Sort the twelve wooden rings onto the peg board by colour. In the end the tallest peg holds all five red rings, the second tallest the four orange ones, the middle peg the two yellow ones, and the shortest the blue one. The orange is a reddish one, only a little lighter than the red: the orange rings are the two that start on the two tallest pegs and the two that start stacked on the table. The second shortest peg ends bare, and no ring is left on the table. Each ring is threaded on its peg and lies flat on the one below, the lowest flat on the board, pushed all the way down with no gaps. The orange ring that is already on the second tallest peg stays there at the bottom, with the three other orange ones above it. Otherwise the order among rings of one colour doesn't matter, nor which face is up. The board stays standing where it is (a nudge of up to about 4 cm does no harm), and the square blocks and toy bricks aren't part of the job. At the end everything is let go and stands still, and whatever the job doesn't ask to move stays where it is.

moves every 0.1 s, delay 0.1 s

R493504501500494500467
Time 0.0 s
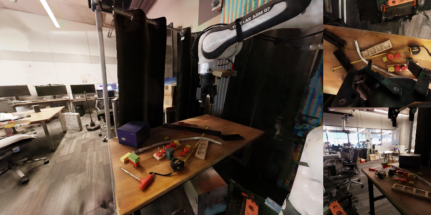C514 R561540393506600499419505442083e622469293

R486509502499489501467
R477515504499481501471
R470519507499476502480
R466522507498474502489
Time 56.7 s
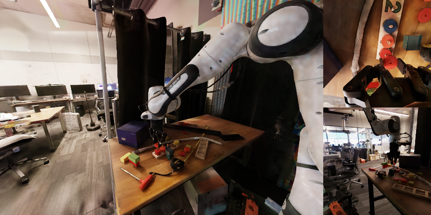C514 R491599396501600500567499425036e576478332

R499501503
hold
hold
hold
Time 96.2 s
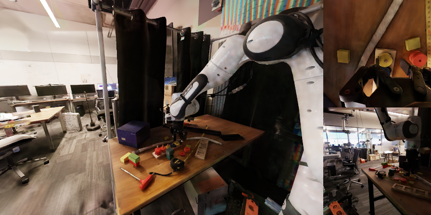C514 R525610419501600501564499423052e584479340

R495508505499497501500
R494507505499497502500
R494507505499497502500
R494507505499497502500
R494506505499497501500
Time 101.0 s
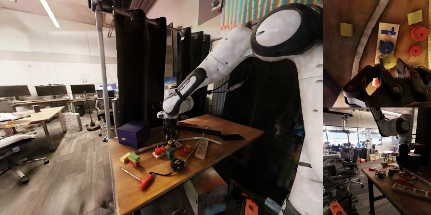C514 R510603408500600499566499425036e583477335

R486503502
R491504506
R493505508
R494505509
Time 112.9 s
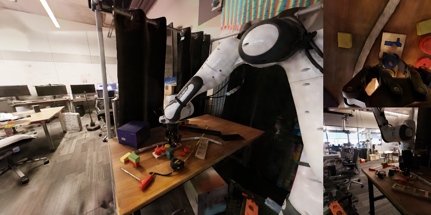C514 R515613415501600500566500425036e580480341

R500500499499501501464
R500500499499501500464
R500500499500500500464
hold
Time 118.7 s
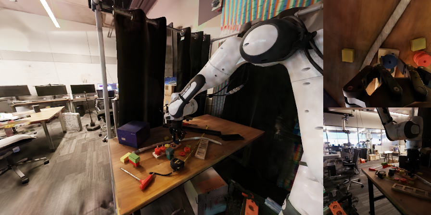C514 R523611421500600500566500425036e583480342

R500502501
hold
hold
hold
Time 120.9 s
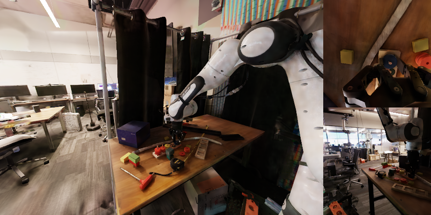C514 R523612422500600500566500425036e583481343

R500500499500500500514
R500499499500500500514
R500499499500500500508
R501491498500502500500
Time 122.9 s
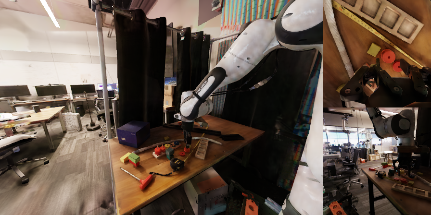C514 R538607404501600499494499400050e594471327

R501496497501504500500
R500495497
R501495497
R501495497
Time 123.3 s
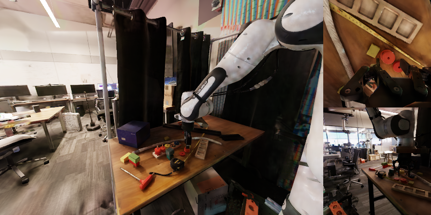C514 R538607404500600499492499400050e594471327

R501496498
R502497499
R502499500
R501500500
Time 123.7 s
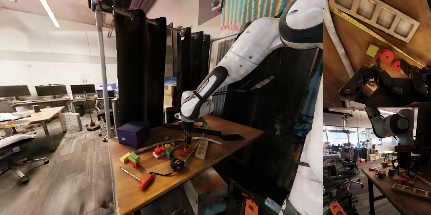C514 R538606404500600500490500400050e594471326

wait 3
R500506501
R500510501
R500514502
R499517503
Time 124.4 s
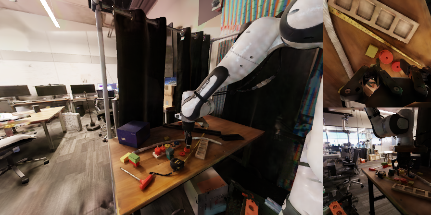C514 R538607403500600500491500400050e594471326

R498519504
R498519505
R498516505
R498512505
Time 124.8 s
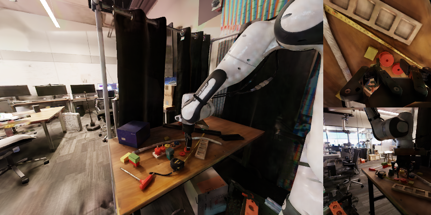C514 R539611403501600500491500400050e593472328

R498509504
R497507504
R497506504
R498506504
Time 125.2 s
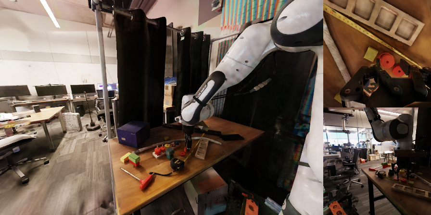C514 R539612403501600500491500400050e592472329

R498506504
R498506504
R498505504
R498503503
R498501503
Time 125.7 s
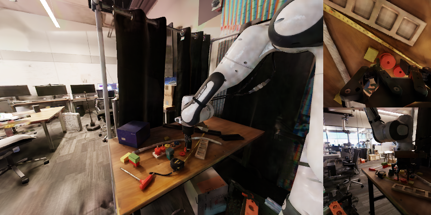C514 R538613403501600500491500400050e591472330

R498499503
R498499503
R499499502
hold
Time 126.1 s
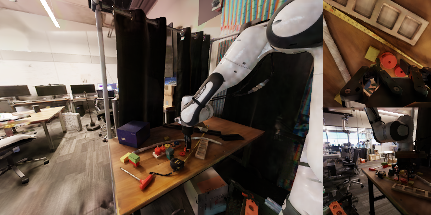C514 R538613404500600500491500400050e591473330

hold
hold
hold
R501500499499499500460
R500500500499499500460
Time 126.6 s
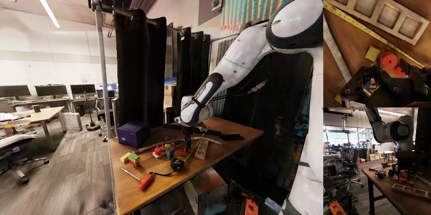C514 R538613404500600500491500400046e591473330

R500500500499499500460
R500500500499499500463
R501500499499499500465
R501500499499499500464
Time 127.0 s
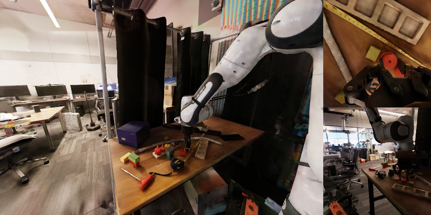C514 R538613405500600500491500400036e591473331

R501500498499500500465
R500500498
R499497498
R499495498
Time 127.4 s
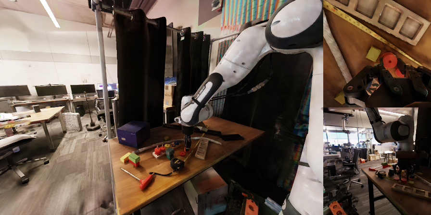C514 R538613405501600500491500400036e591473331

R499491499
R499488499
R498478499500498501490
R497469498501495501490
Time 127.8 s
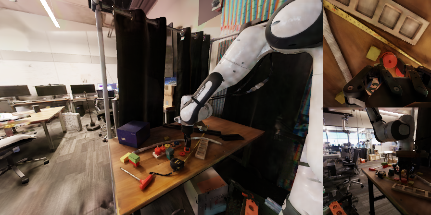C514 R538612405501600499492499400036e591472330

R487463497501488501490
R479462496501482501490
R468470495501479501490
R461479495501477501490
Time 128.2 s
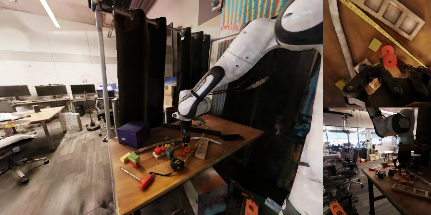C514 R533603405501600499507499400036e593471327

R457487495500476500490
R454492496500475500490
R453496499500475500490
R452498500500475500490
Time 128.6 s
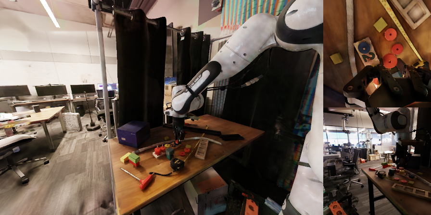C514 R520598403500600500532500405036e590472328

R452499501500476500490
R452499501500476499490
R456501502500478499490
R459504502501479499490
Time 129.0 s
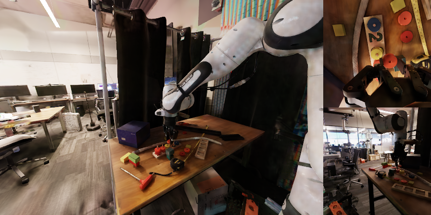C514 R507598402499600499554499416036e585475331

R470509504501483499490
R480513504501486499490
R489512504502491499490
R495509504502495499490
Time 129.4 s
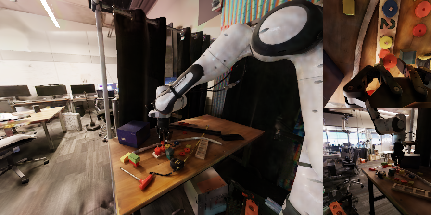C514 R500600402499600498566499425036e581477334

R496505503502498499490
R496502503
R497501503
R497502502
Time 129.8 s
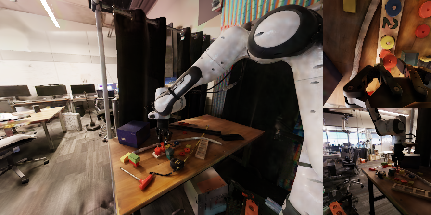C514 R499601403500600497567498426036e580478336

R498502502
R497502502
R497501502
R498501502
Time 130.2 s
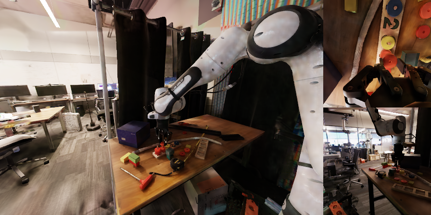C514 R499602403501600498568498427036e579478336

R499501502
R500501502
R500500502
hold
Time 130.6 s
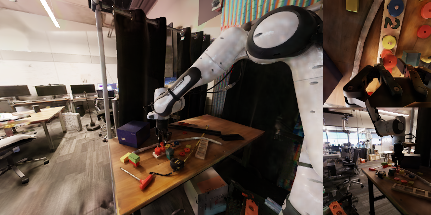C514 R499602403500600499568499427036e579479336

hold
hold
hold
R500501499
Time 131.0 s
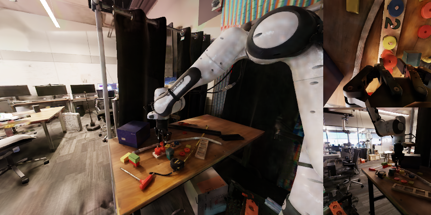C514 R498602403500600500567499426036e579479336

R500502499
R500502499
R500502499
R501502499
hold
hold
R501501499
R501501499
R501502499
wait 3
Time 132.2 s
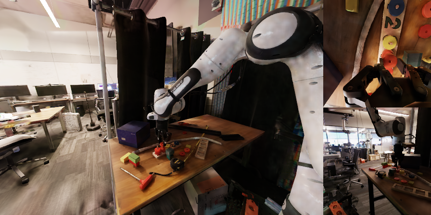C514 R498603403500600499567499426036e579479336

hold
R500501500
R500502500
R500503500
R500503500
R500503500
hold
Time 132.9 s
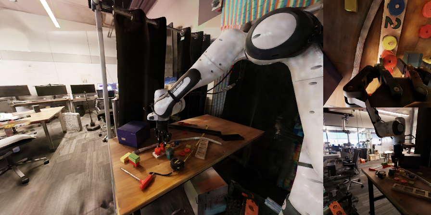C514 R498604403500600500567499426036e578479336

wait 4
R500504500
R500508500
R500510500
R500511500
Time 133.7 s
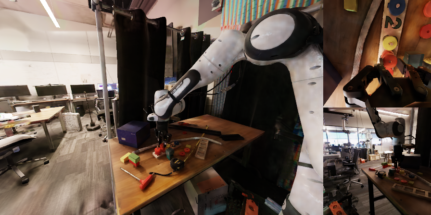C514 R498605403500600500567500426036e578479337

R500508500
R500504500
hold
hold
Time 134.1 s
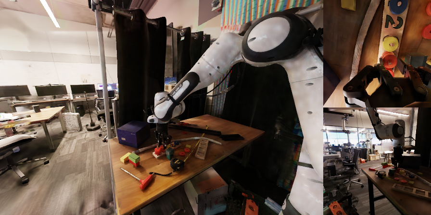C514 R498607403500600499567499426036e577480337

hold
R500499500500500500514
R500499500500500500514
R500499500500500500514
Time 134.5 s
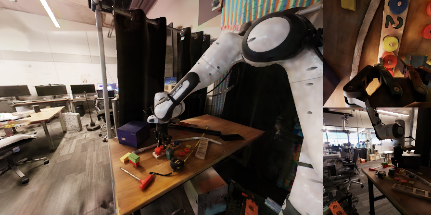C514 R498607403500600499567499426042e577480337

R500498500500500500508
R500490500
R500481500
R512474497
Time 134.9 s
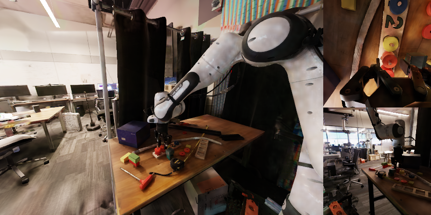C514 R498607403500600500567500426050e578479337

R526468493500501500500
R549475486499502499500
R568484479498503499500
R575492475498503499500
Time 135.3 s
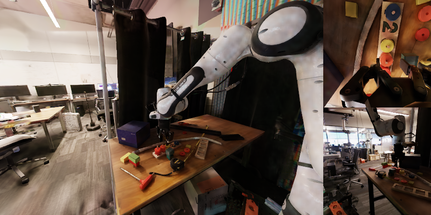C514 R506600403500600502565501424050e583476332

R574496474
R559504477498501501500
R546512480
R528516485
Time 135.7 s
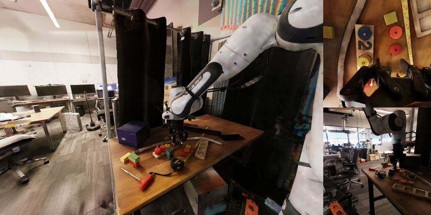C514 R525602398503600501562499422050e591471326

R515518490499499503500
R506511494499499503500
R502505497499499503500
R501501499498499502500
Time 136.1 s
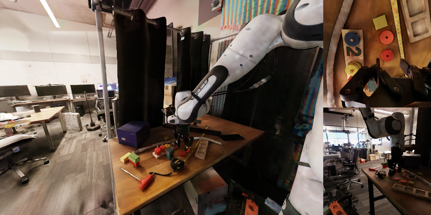C514 R529606395502600501562500422050e593471324

R500499500498499502500
R500499500498499502500
R500506500498499502500
R500513500
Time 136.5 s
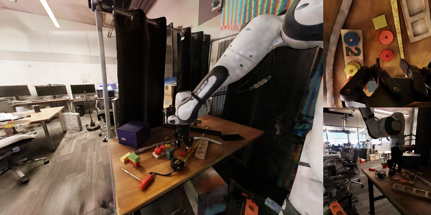C514 R529606395502600501562500422050e592471325

R500519501
R499524500
R499523500
R498521501
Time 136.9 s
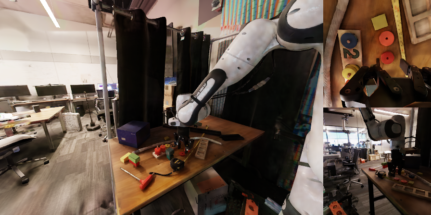C514 R529611395501600500562500422050e591472327

R498515501
R498510501
R499506501
R499504501
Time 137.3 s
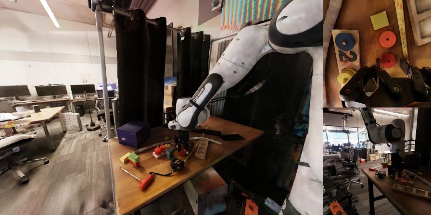C514 R529615395501600500562499422050e589473329

R499503501
R499503501
R499502501
R499502501
R498502501
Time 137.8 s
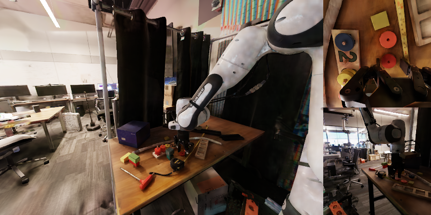C514 R529615396501600500562499422050e589473330

R498502500
R498501500
R498500500
R498499500
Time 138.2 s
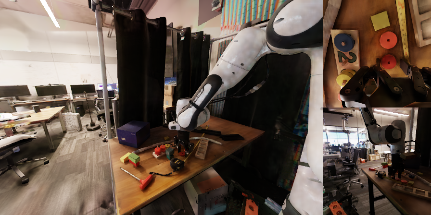C514 R529616396501600500563499422050e589473330

R498499500
R498499501
hold
hold
hold
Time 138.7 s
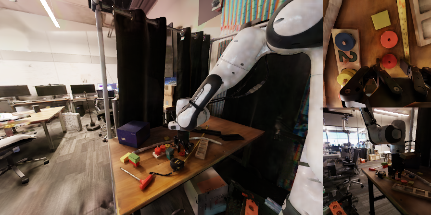C514 R529616396500600500563500422050e589473330

hold
hold
hold
R500500499500500500460
R500500500500500500460
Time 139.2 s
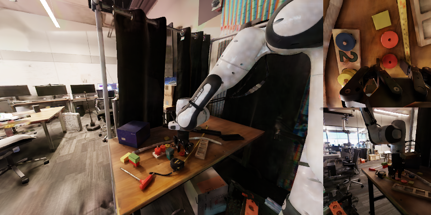C514 R529616396500600500563500422046e589473330

R500499500500500500460
R501499500500500500463
R501500500500500500465
R501500500500500500465
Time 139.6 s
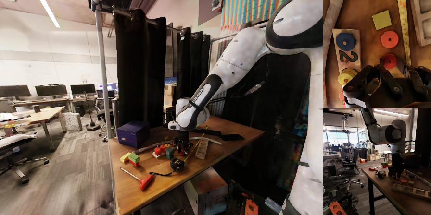C514 R529616396500600500563500422036e589473330

R501500499500500500465
hold
R500497499
R500495499
R500491499
R501488499
R501477499
R502468498
R497454497499499499490
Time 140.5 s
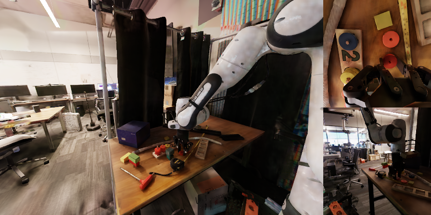C514 R528613397500600500563500422036e590473329

R491445497499498499490
R471452496500497500490
R454465496500497500490
R442480496
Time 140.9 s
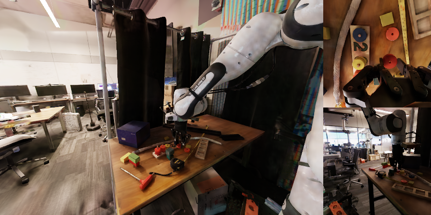C514 R521599397499600501565502424036e592471325

R436492496499499498490
R438500499498500498490
R442503502498500497490
R452505505499501497490
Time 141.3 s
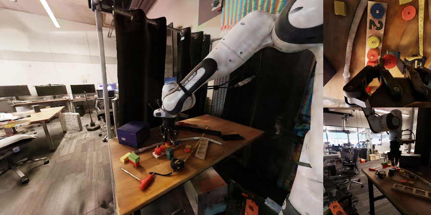C514 R503596395497600500568502427036e586473328

R459505506500501496490
R470506506500501496490
R478507505501501496490
R488506505501502496490
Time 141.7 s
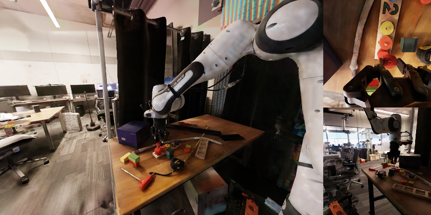C514 R492597396497600498569501427036e580477332

R495505504502502496490
R500504503502502496490
R502503502502502496490
R502502502502502496490
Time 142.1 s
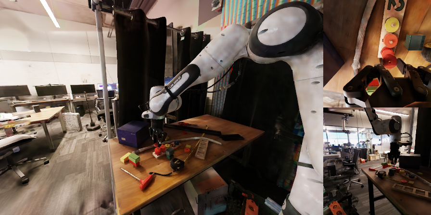C514 R490599396497600498569501427036e578478334

R502501502502502496490
R502501502502502496490
R502501502502502496490
R502501502502502496490
R501501501502502496490
R501501501501501498490
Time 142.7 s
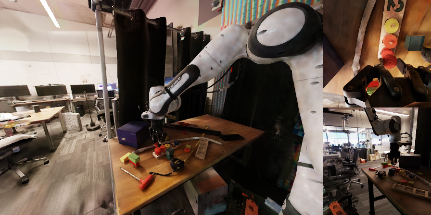C514 R490599397499600499568500427036e578479334

hold
R502500502
R502500502
hold
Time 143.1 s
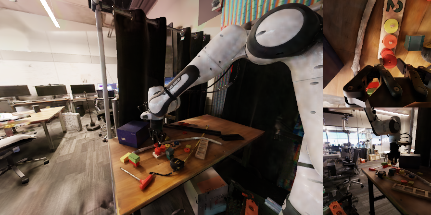C514 R491599397500600500567500426036e577479334

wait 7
R501501500
hold
R501502500
hold
R500502500
R500502500
R500502500
R500502500
R500502500
hold
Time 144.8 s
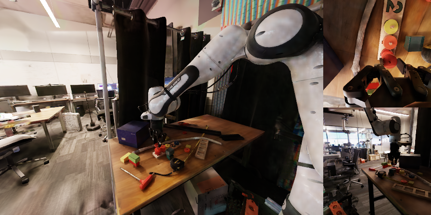C514 R491600397500600499567499426036e577479335

hold
R500501500
hold
R500502500
R500503500
R500504500
R499504500
R499503501
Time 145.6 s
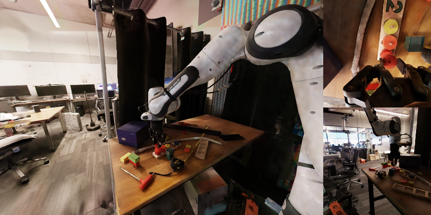C514 R491601397501600499567499426036e577479335

R499502501
R499502501
hold
hold
hold
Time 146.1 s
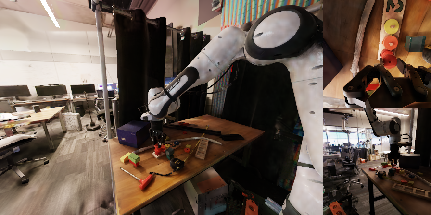C514 R490601397500600499568499426036e577479335

hold
hold
hold
R501503500
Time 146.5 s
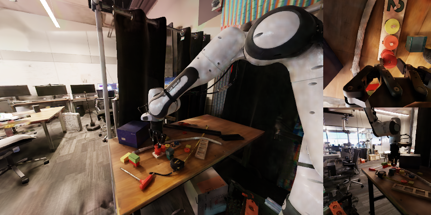C514 R490601397500600499568500426036e576479335

R501507500
R501510500
R501512500
R500509500
